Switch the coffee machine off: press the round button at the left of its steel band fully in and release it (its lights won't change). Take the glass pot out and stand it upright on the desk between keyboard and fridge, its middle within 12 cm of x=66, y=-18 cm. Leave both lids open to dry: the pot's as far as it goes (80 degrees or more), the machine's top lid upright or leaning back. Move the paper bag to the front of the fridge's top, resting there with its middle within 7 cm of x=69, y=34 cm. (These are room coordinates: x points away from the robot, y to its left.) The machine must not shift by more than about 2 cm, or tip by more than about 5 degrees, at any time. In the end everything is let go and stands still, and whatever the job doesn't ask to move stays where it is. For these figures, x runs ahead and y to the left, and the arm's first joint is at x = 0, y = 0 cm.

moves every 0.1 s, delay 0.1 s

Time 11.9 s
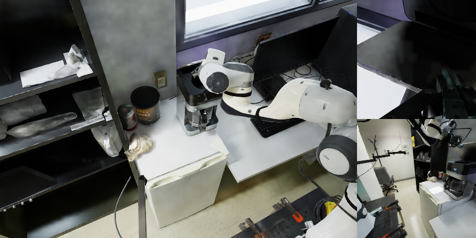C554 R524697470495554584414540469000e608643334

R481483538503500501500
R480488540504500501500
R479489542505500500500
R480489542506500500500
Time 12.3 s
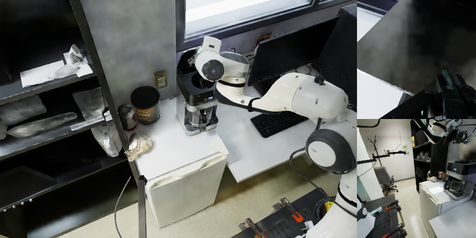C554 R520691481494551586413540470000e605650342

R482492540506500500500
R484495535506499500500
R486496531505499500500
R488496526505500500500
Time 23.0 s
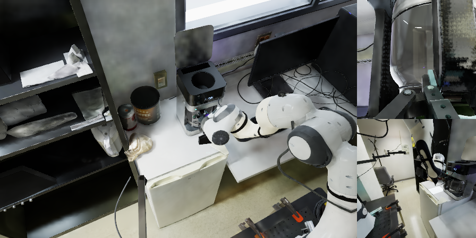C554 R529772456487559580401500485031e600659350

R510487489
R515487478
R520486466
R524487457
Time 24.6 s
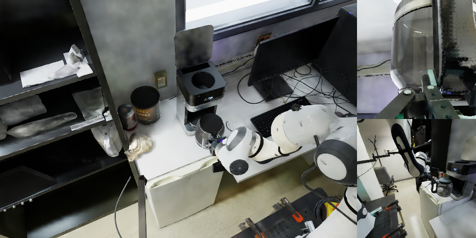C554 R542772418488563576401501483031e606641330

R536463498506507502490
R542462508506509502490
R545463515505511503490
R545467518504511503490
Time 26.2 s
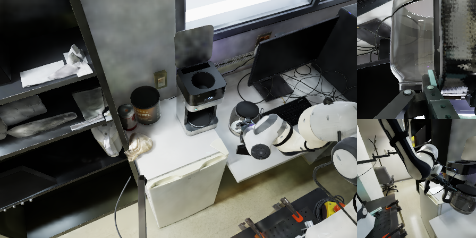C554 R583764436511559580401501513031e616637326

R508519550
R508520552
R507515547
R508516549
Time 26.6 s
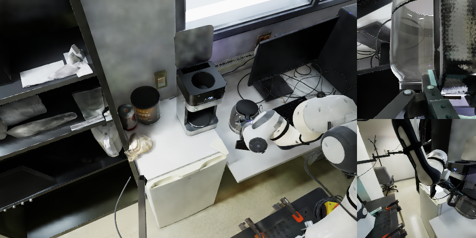C554 R585771446513560579401501515031e616643337

R508518551
R507514546
R508516548
R507516546e507529531
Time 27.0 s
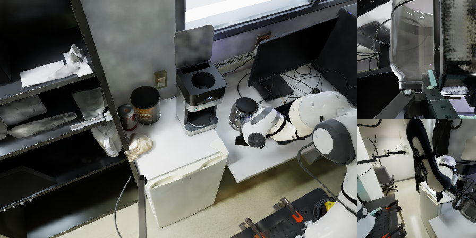C554 R588777456513560579401502515031e616650346

R507515545e508529529
R505510536
R504508533
R502505530
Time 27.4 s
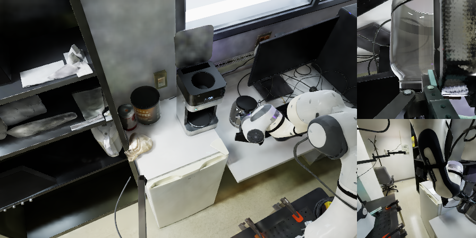C554 R590783464513560579401500516031e618657352

R501503528
R501502527
R502501525
R502500523
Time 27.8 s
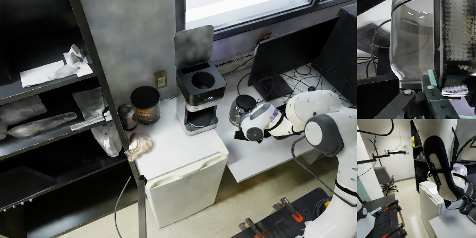C554 R590786468513560579401500516031e618660356

R503500522
R503500521
R503500521
R503498518
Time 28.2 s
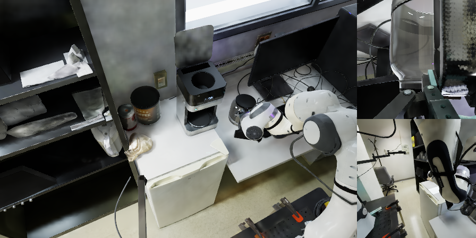C554 R591788471513560579401500516031e618663358

R502496516
R502495514
R502493513
R502493513
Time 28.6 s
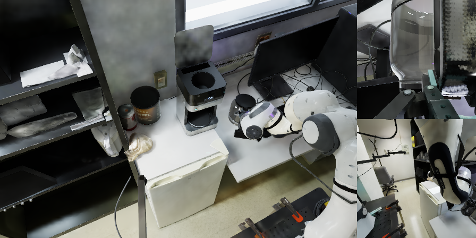C554 R591789472513560579401500516031e619664359

R502493512
R502494511
R502497507
R502500504
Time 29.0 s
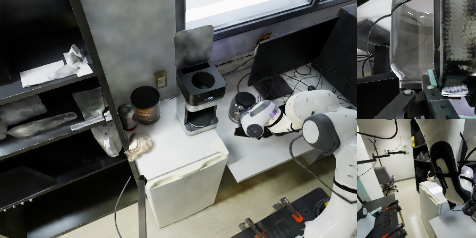C554 R591787475512559580401500515031e619665359

hold
hold
hold
hold
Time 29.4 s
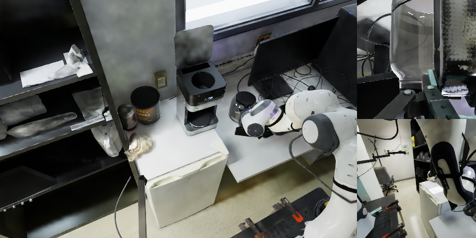C554 R592788476512559580401500515031e619665359

R499498499
R499498499
R499498499
R499498499
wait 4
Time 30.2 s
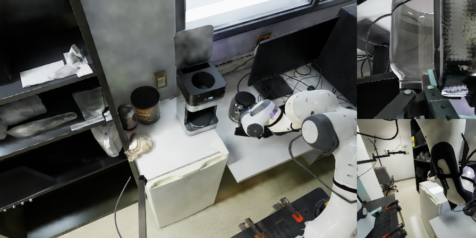C554 R591788475512559580401500514031e619665360

hold
R500513495
R499527490
R499532488
R499542486
R499546486
R499539489501503501490
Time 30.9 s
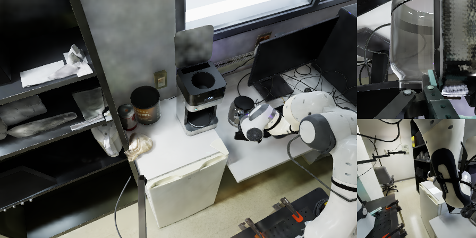C554 R591796472511560579401501513031e618668361

R498537490502503501490e508523513
R497534492502502501490e511523513
R498525495502502502490
R499523491502502503490
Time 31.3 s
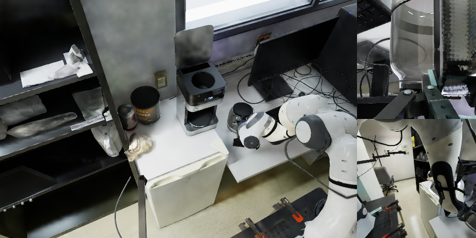C554 R590806469512560579401502513031e618674364

R499519490502503503490
R498516489502503503490
R497513489502503502490e516508505
R497511488502502502490e518508505
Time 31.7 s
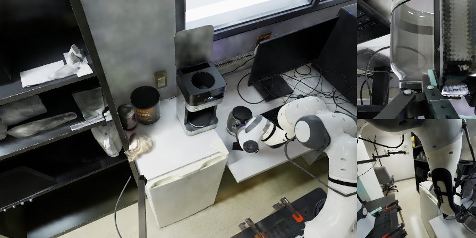C554 R590811467512560579401502513031e619677366

R499512488501502502490
R501513487
R501514486
R500516484
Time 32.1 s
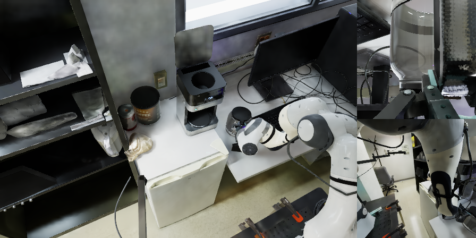C554 R589812466511558581401501513031e622677366

R500518483e517510505
R500517484499502502490e517510505
R501516485498502502490
R501515487498502502490
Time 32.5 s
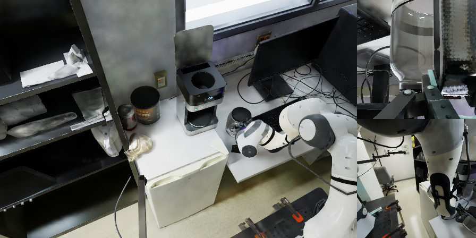C554 R589812465512557581401501514031e623678367

R500514488
R500514489498501501526
R500514489498501501526
R500513490498501501526
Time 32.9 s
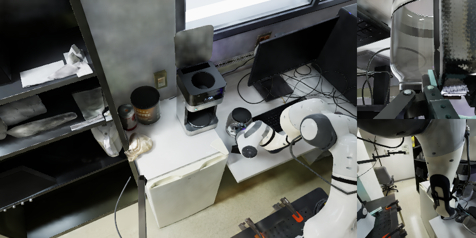C554 R589813464512558581401500514035e624679367

R501509494499501500517
R501504497500500499508
hold
R500498501
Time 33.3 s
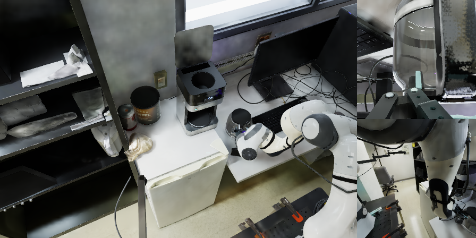C554 R589817461512559580401500515056e626680368

R500498501
R500498501
R500498501
R500498501
R500498501
R500498501
R500498501
R500498501
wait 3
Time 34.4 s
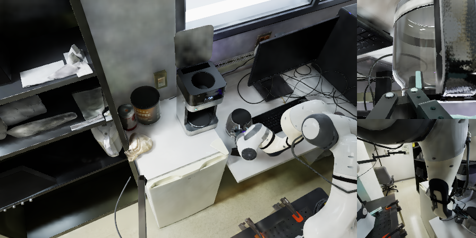C554 R589816462512559580401500515056e626680368

hold
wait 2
R498487491499500500508
R497474482499500500508
R499457472497502501511
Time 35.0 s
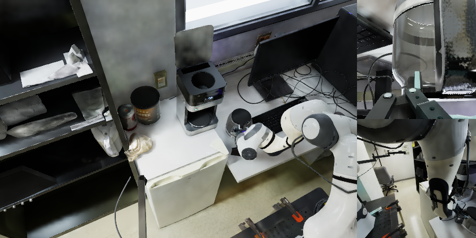C554 R589815462512558580401500514062e626678367

R502444464495504502506
R509431456490508503500e510429455
R516423451485510504500e512423443
R521418447482511505500
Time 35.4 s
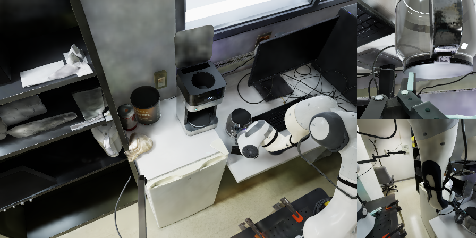C554 R588801455514562577402499518070e626666359

R524417446481511505500
R515419442480508504500
R505424439481505504500
R500446452487502502500
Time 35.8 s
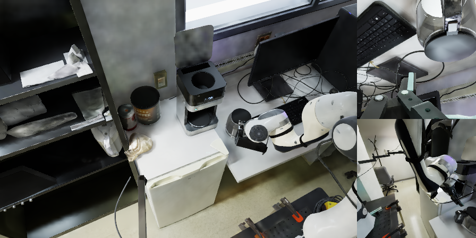C554 R592778442518577562404499529070e627646341

R487455449488497501500
R476463445486493501500
R479474455488494501500
R469475455490489500500
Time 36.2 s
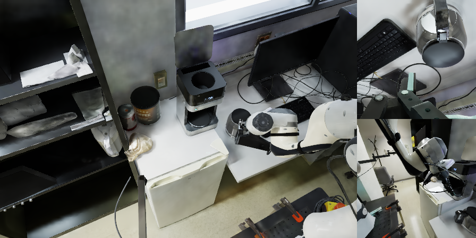C554 R586764429515585551403501526070e623635323

R459478452490485500500
R445483449489481500500
R437485448490478499500
R433488449491476499500
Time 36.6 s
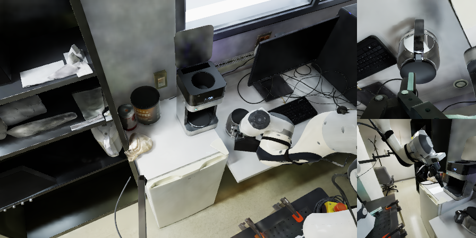C554 R571758415507590543400503509070e618632311

R432491450491475499500
R433493453491476498500
R433495455490476498500
R431499461492478498500
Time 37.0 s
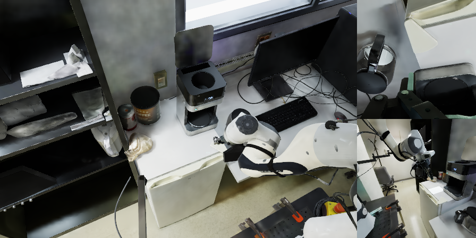C554 R548755400496593536402503482070e613631304

R427501468493479499500
R423508478494482501500
R420514487495484502500
R420521500498487503500
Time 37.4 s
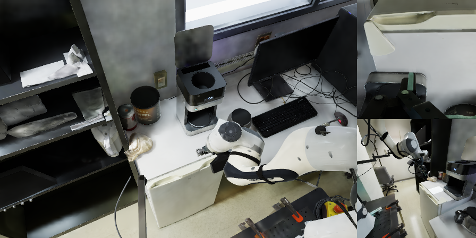C554 R527754389490594532409504460070e610632307

R419527508500491505500e475532574
R422532518502496506500e466538571
R424536524504498507500
R426538531506501508500
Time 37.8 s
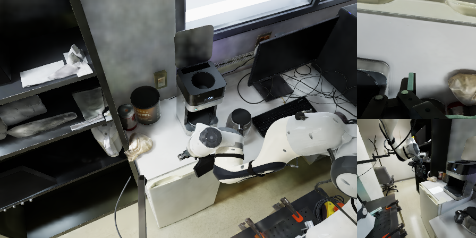C554 R506759389483592534415503448070e605638323

R428539535508502509500
R430540539509503510500
R430540540510504510500
R430540540510504511500
